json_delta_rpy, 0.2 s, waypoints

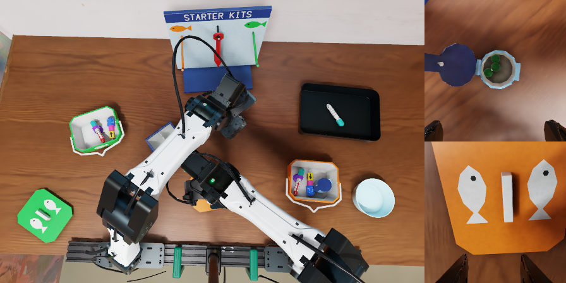R 193 -16 99, -2 -3 -100, 99 12 -2, 31. L 407 -38 126, 27 -29 -92, -74 -67 0, 65. Camera 145 6 874, 25 1 -97, 3 -100 0

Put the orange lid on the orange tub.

{"right": {"position": {"x": 8.1, "y": 18.6, "z": -1.2}, "rotation": {"roll": 1.4, "pitch": -0.3, "yaw": 3.8}, "grip": 0.30}, "left": {"position": {"x": 0.2, "y": 0.9, "z": -0.3}, "rotation": {"roll": 0.2, "pitch": -0.3, "yaw": 0.7}, "grip": 0.68}}
